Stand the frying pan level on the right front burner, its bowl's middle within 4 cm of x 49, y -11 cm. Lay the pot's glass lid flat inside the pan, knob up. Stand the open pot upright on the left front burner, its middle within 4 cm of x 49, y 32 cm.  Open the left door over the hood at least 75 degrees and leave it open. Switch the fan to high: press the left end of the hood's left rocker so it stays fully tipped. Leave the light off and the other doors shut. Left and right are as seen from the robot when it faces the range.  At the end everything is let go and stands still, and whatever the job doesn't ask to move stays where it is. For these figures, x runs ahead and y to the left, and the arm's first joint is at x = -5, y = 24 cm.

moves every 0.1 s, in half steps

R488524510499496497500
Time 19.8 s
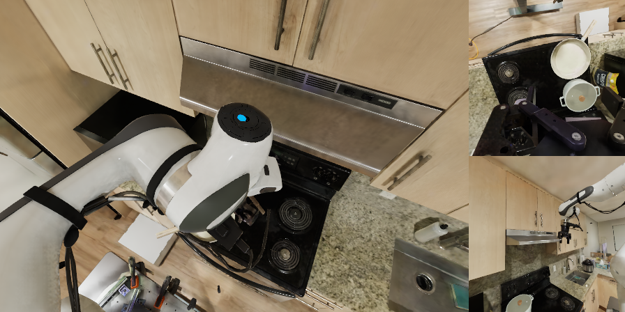C556 R499641304490599507422488561088e421576213

R475548521499494497500
R466572530498490495495
R459586536498488493495
R457592535499488491500
R467570526500492494500
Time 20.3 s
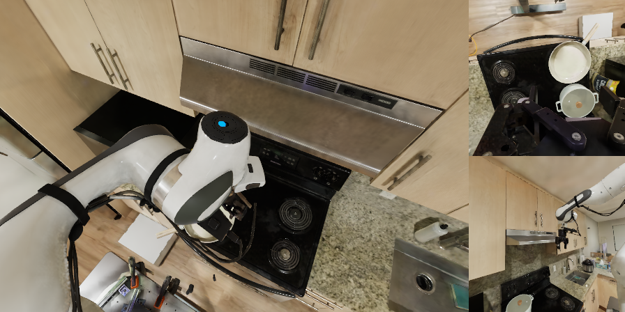C556 R492653310492600504417491556083e422576214

R468568524501494492500
R469570525501494492500
R464578529501492492500
R468566522500494494500
R468568524500494494494
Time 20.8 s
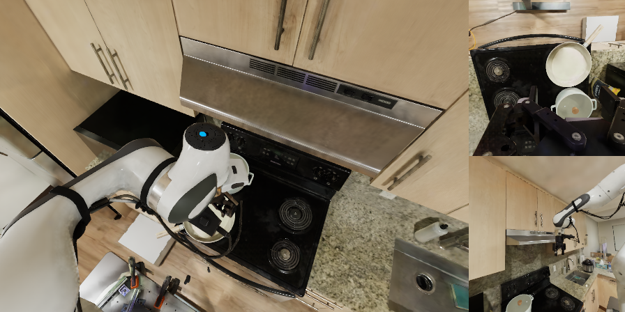C556 R486666314495600503414494551083e422575215

R467570526501492492494
R463578531501492492495
R469564525501494492500
R469568525498494493500
R469570527499494491500
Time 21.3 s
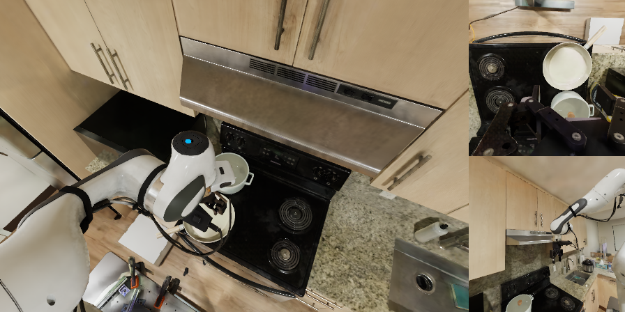C556 R480678320498600503411497545077e424574219

R465580532499492491500
R472566524501494492500
R470568523498492493494
R471570526499492491494
R467578531499492491495
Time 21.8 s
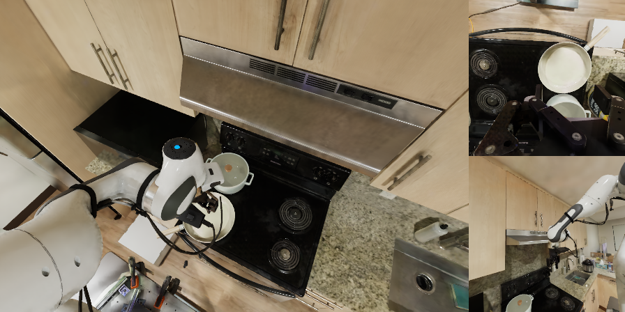C556 R474690325501600502408500540071e427573227

R472564524499494491500
R472568524499492491500
R471570526499492491500
R468578529499490491500
R475564523499492491500
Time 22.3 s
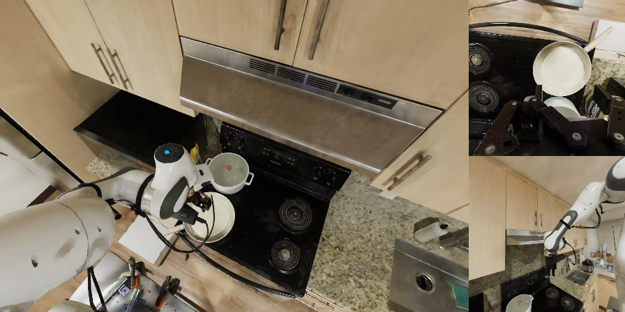C556 R468703330504600501406503534071e430573237

R472568524499492491494
R471572528499492491494
R465578532499490491500
R471564526500492494500
R470568529500492494500
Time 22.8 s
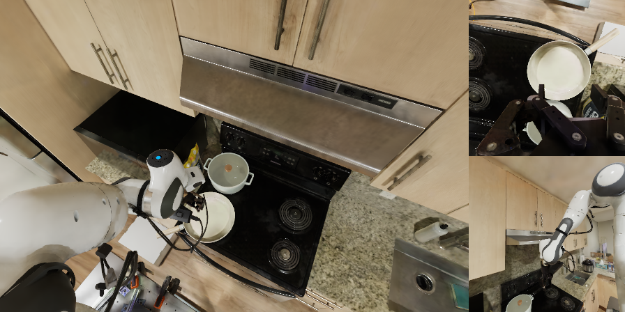C556 R462716335508600500404508528065e434574249

R470568534500492494500
R466576541500490494500
R472562536500494496500
R471566538500494496494
R470570542500492494494
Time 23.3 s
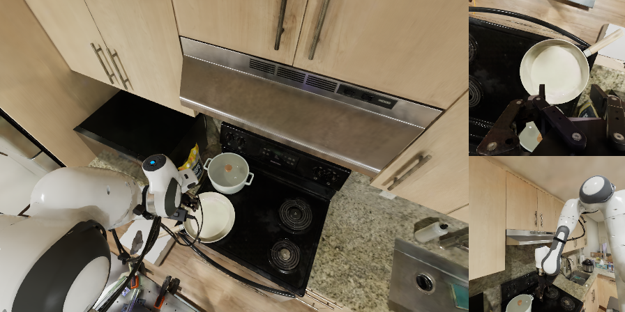C556 R456728339511599500403511523061e438578262

R466578545500490494495
R472566536500492496500
R473570539500492496500
R474572542500492494500
R471578545501492492500
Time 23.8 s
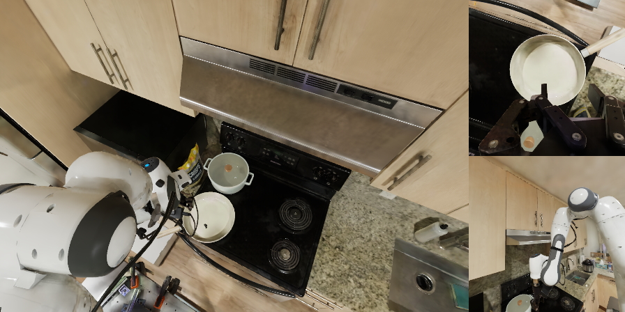C556 R449740344514599499402514516058e440584275

R475566538500494494500
R473570539500492494494
R474572542500492494494
R471580545501490492495
R477566539502492494500
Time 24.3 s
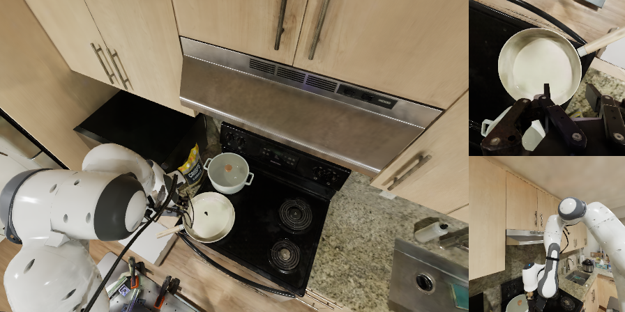C556 R443753350518598499402518510052e438593288

R475570538502492494500
R475574540502490494500
R471580545501490492500
R475566538500492494500
R473570539500492494494
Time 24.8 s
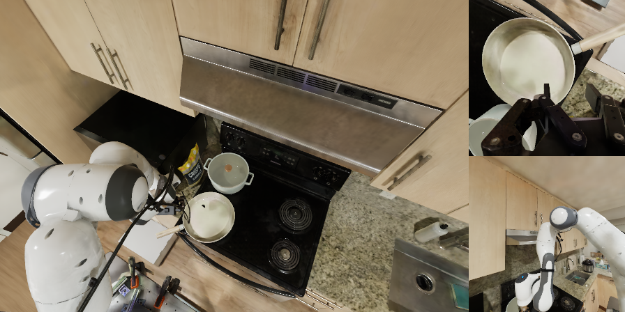C556 R436765355520598499402520504052e433604298

R475572540503490492494
R479572539503490492500
R481566535503492492500
R481558534502492494500
R486548531502494494500
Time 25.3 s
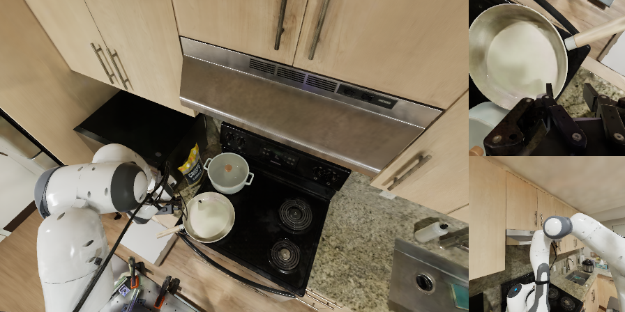C556 R431777360523597499403523499046e428614305

R492538527502494494500
R496532522502496494500
R498526518502496494500
R501518515502498494500
R501516513502498494500
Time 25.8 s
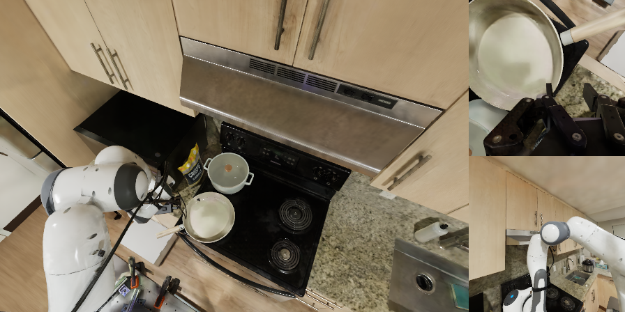C556 R429782363523597500403523497046e426620308

R500516513502498494500
R500516511500498494500
R501514509500498494500
R504510508500498494500
R507504505500498494500
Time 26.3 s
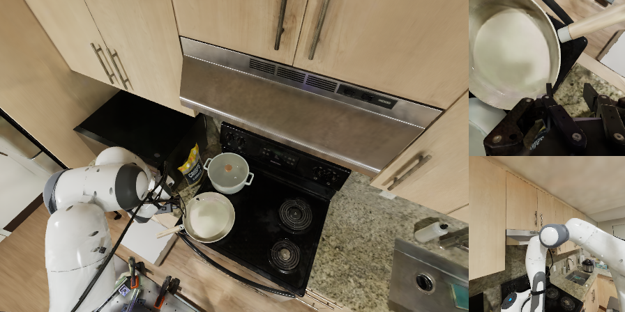C556 R427784364523597501403523495046e425623309

R509502503500500494500
R510498502500500494500
R510498502500500494500
R508498501
R504500500
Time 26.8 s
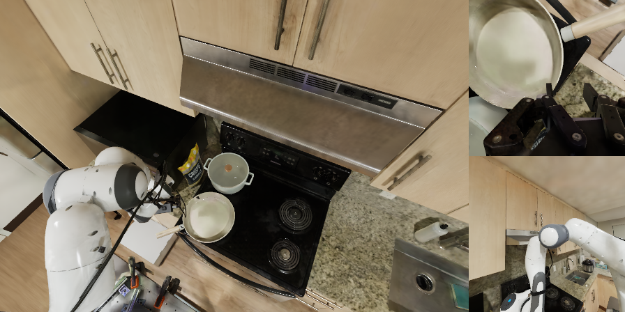C556 R428784364526597501403526495046e425623309

hold
hold
hold
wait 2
R506526496
R510552491500502500500
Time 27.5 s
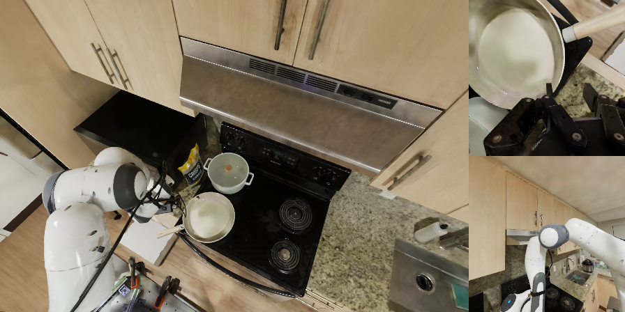C556 R429785364527596500404527496046e424624310

R516578487502504501495
R514596486501504503495
R512598492
R511600498502502505500
R512600502504502506500
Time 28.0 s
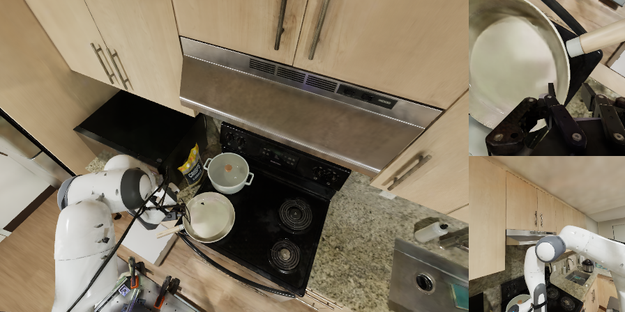C556 R433801360528596498404528498041e423636313

R508576507505502504500
R507570509505500504500
R505566510505500504500
R502556511505500504500
R502550511504500506500
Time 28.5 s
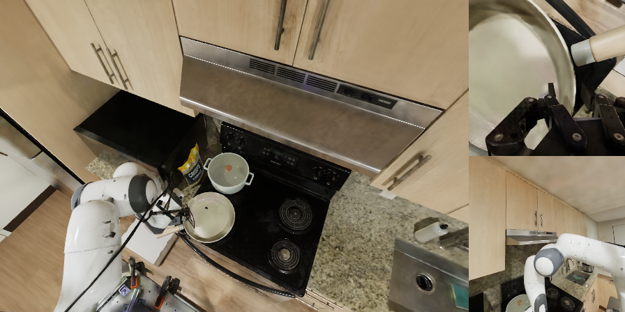C556 R436813359528596498404528498041e423648315

R498534510504500506500
R494520511504500506500
R493510508504500506500
R493504508502502505500
R494502504502502505460
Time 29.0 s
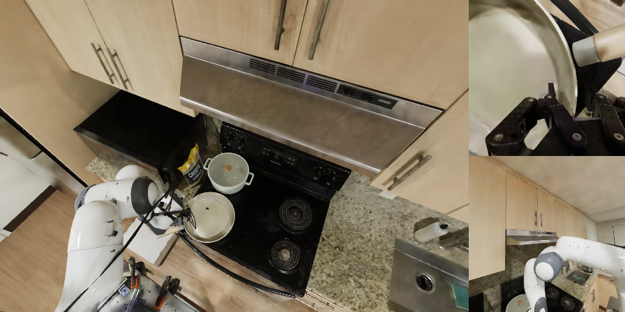C556 R437816360528596499404528498039e423651315

R495502502502502505460
R494502500502502505462
R496502499500502504473
R499502497499502502483
R503500497499502502493
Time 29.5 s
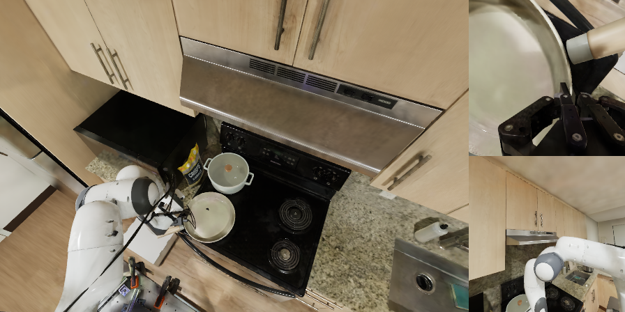C556 R436816361526596501404526499008e423652315

R503500497500500500493
R503500497498500499493
R503498497
R503498497
R503498497
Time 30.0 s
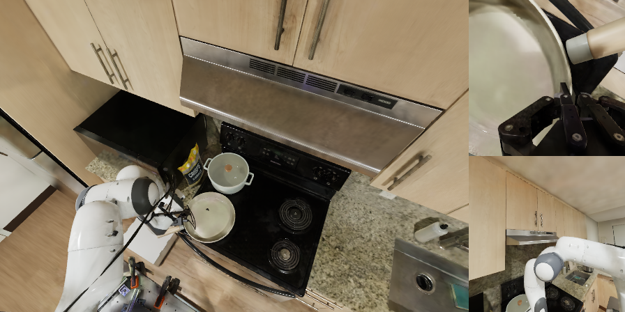C556 R436816361526597501403526499007e423652315

R503498497
R500480489498498495493
R497462484499498491493
R496446477499498487493
R493430474499500485493
R491424479500502483493
R492418486501502485492
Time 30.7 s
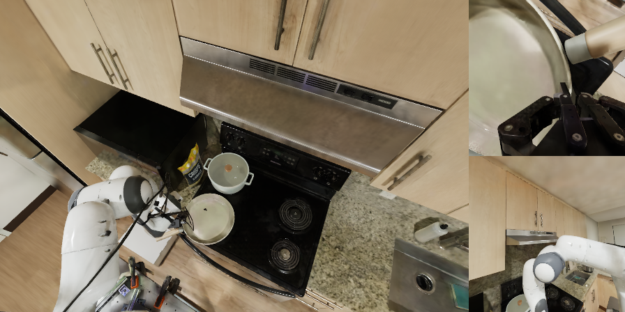C556 R434815357529596500404529497008e419650315

R497424497503502486492
R504432501502502488492
R509440503502504490492
R509446503502504490492
R509448505502504490492
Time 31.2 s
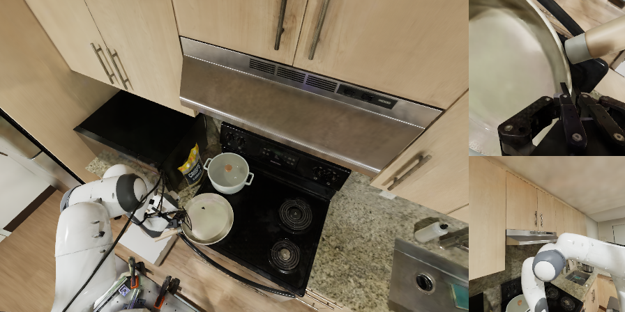C556 R434812356531595500405531497009e416646314

R507450505502504490492
R504452508503502492492
R498460512502500494491
R498470512
R499484508
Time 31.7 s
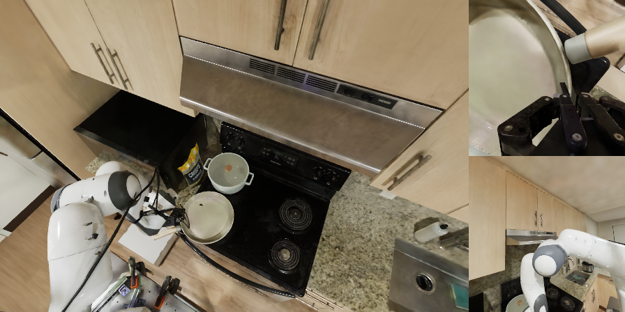C556 R434805357534594500406534499009e414641313

R502498505
R504508501
R504512501
R501512503
R500510504
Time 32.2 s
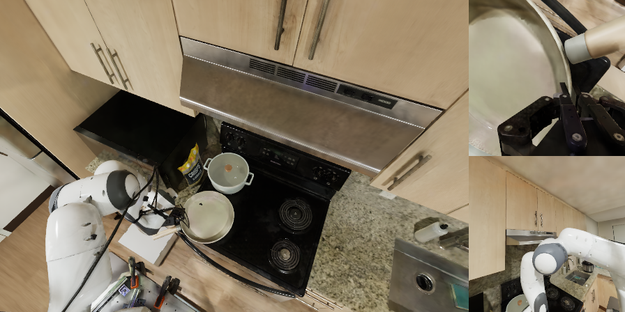C556 R434804356535594500406535498009e414640313

R500510506
R500510506
R500510506
R497510508
R495508507
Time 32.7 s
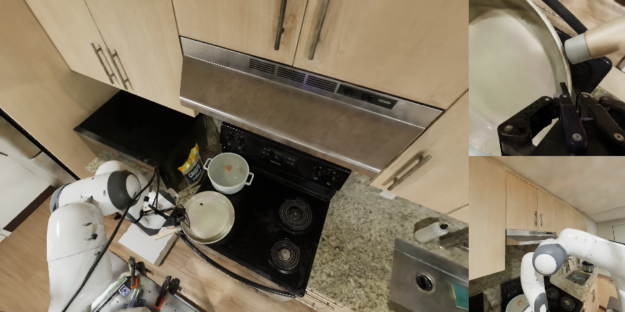C556 R435805356535594499406535498009e414641313

R495506507
R494504504
R495502502
R496500500
hold
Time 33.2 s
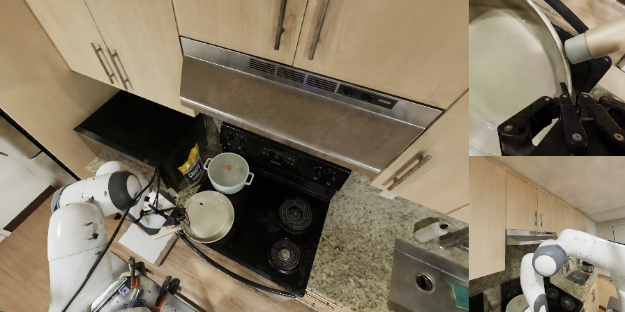C556 R434806357535594500406535498009e415642313

hold
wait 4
R524498486
R551498472
R575496457
R594494447
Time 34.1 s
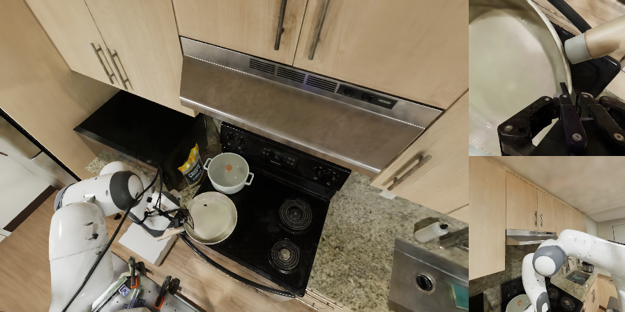C556 R440806355534594501406534498009e416642313

R597492444
R573492457
R568490459
R568490461
R577488458
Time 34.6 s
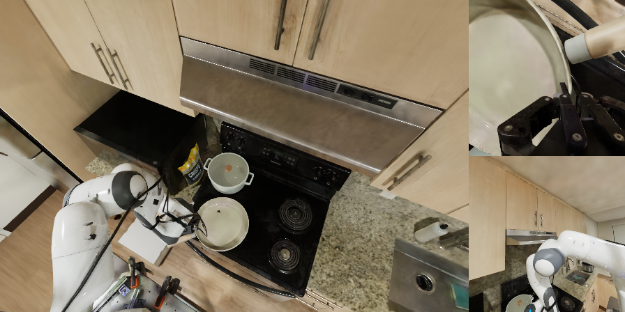C556 R455806347533594500406533498009e419643314

R566490465
R573490463
R577490464
R585490461
R571490469
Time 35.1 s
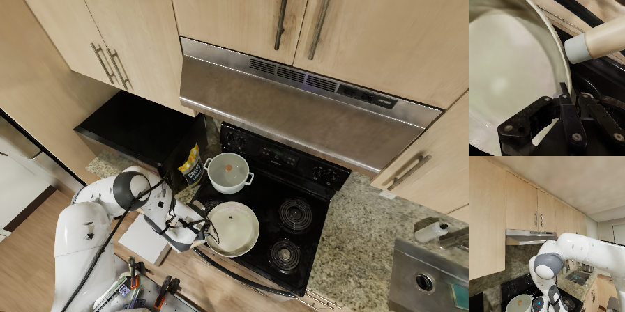C556 R468806340533594500406533499009e421646315

R576490468
R580490468
R589490467
R577490471
R583490471
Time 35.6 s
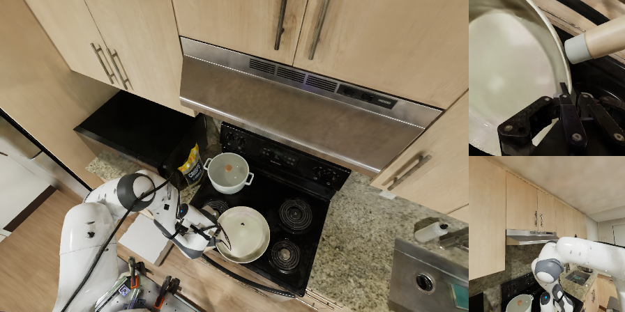C556 R481806334533594499406533501009e424650315

R587490472
R596490471
R580490478
R585492478501494498491
R589492479501494498491
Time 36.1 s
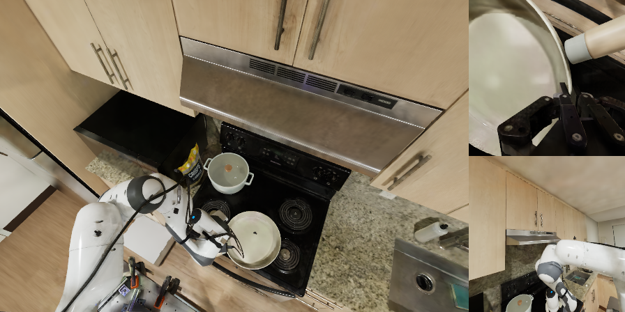C556 R494806327533594499406533501009e431653316

R599494481501494496491
R585494489501494496491
R590494488501492496491
R592494487501492496491
R602494484501492496491e574510491
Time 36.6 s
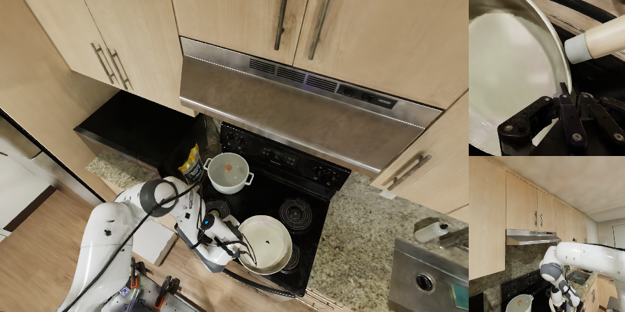C556 R508806322533594498406533501009e440656315

R587494489501492496491e567504491
R591494489503494497491
R592496487503496499491
R599496485504496500491
R582496492504494500491
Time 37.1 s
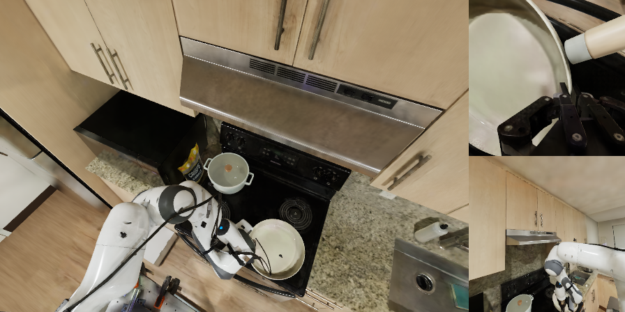C556 R523806316533594498406533501009e454657312

R583504490503494499491
R577510492502492501491
R574516495502492501491e581506466
R565514498502492501491
R552522502502494501491
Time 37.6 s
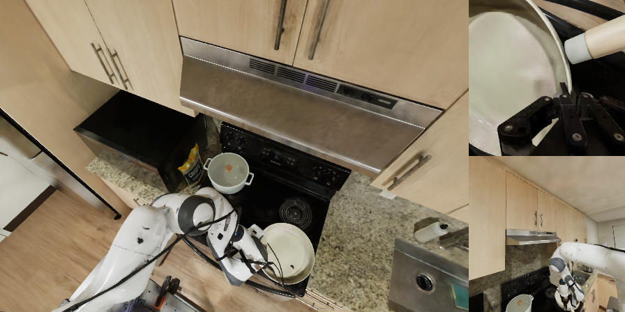C556 R534808312531595499405531501009e467658308

R540524506
R530526511
R523526513498494499491e535510479
R520524514498494499491e535508479
R520516514500494500491
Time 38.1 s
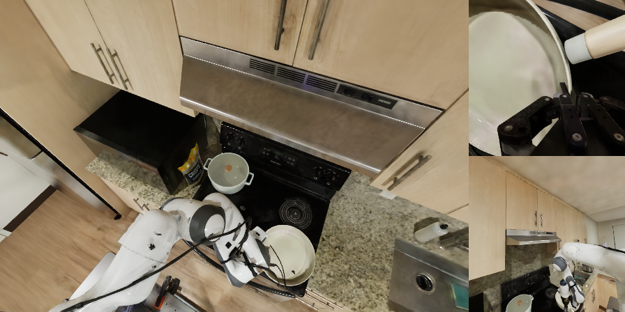C556 R536813312530596499404530500009e473660304

R524510511
R522510510
R518516509500496500491
R514516509e521508484
R511514510
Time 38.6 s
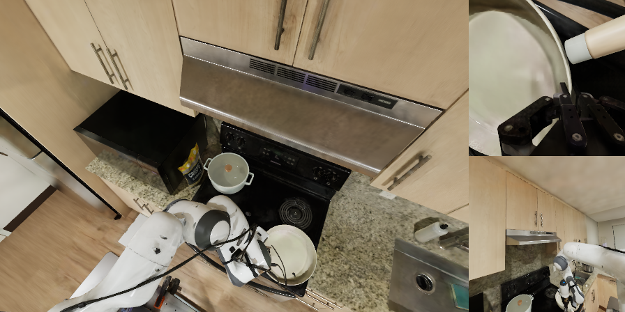C556 R538815312529596499404529500009e477661302

R510510508
R508508507
R508506507
R508506507
R508506507
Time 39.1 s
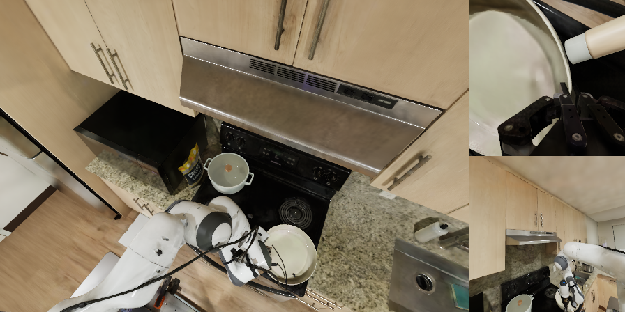C556 R538815312529596499404529499008e478661301

R506504507
R502504505
R501502503
hold
hold
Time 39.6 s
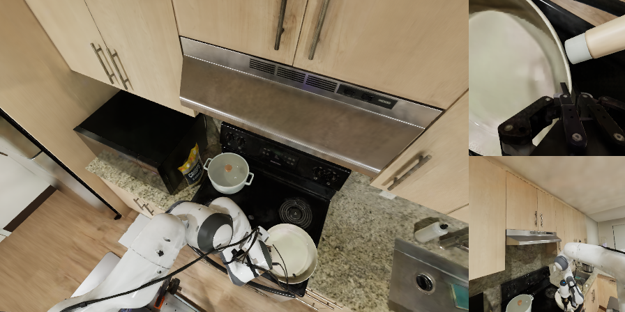C556 R539816313529596500404529498008e478661300

hold
hold
hold
R498500499500500500532
R498500499500500500532
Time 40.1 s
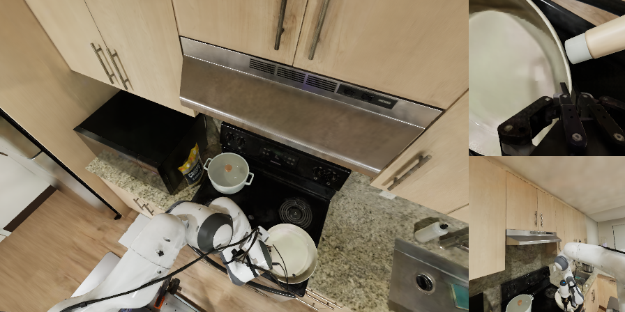C556 R539816313529596500404529498014e478661301

R498500499500500500531
R493502495500500500521
R483476494499500502511
R475448493
R462412494
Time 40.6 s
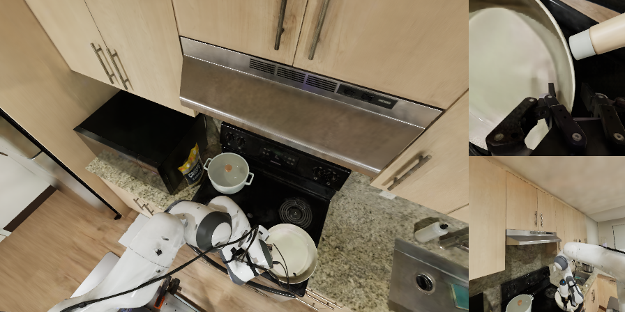C556 R540813314530595501405530498040e477659301

R451382495
R438364511502508505500
R429358525506512507500
R427380543511516510505
R430406551510520512505e502374471
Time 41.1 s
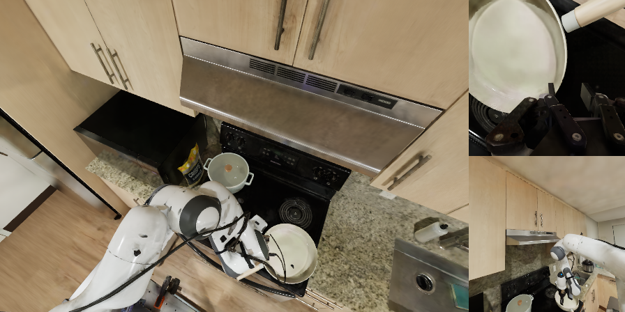C556 R533793322530595505405530502043e471641304

R435428555512520513505
R450452537508516512500
R460460541510518512500
R463466548510520512500
R461464565513522511500
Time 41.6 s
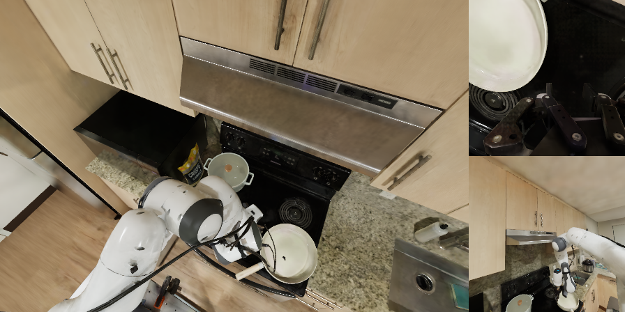C556 R525786334524596510403523512045e473630300

R472468554512520509500
R473466561512520509507
R473468567512520509507
R470468576514522509505
R480472561512520509500
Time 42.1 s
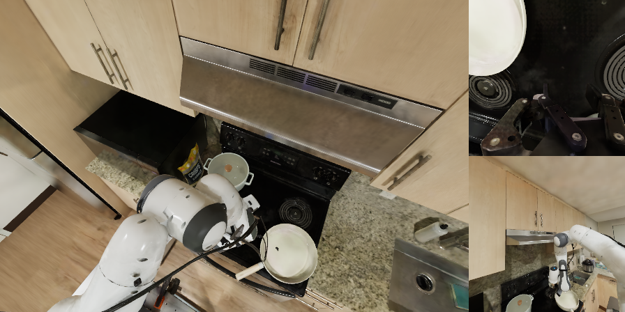C556 R519780347520597516404516523053e475625297

R481474563512518507500
R479474569512518507500
R475474578514518507500
R480480565511516506500
R480480567511516506507
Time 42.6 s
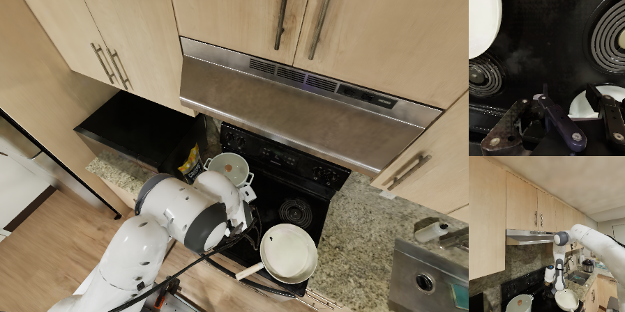C556 R514776361518595524405510530054e475624297

R478482571511516506507
R475480580512514507506
R480486565509512505500
R480490567509510503500
R479494573509510503500
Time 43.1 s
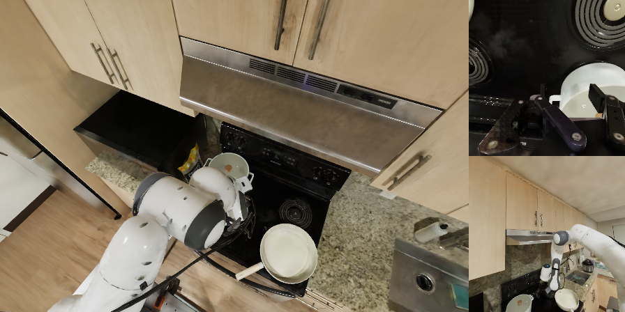C556 R509772374517594530406505535060e473625298

R473496584511510504500
R476502572509510503500
R474508576510508502506e477532528
R475512580510506502506
R471512590511504500505
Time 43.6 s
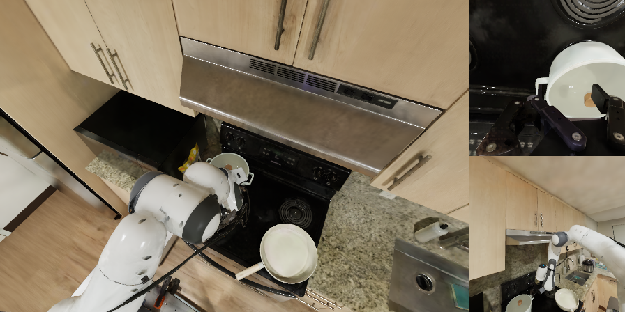C556 R504769387516592536407502537066e470627301

R477514575508502501500
R475514578509502499500
R477516581511502500500
R478516583511500500500
R479518575509500499500
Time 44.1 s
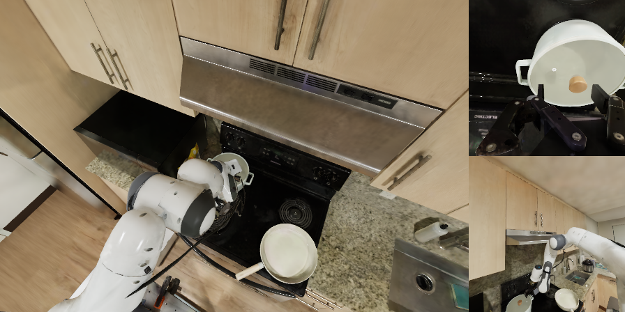C556 R498768401516589542406501534066e466632304

R482520566507500498500
R486520555506502500500
R489520547
R492518540504504500500
R494518534
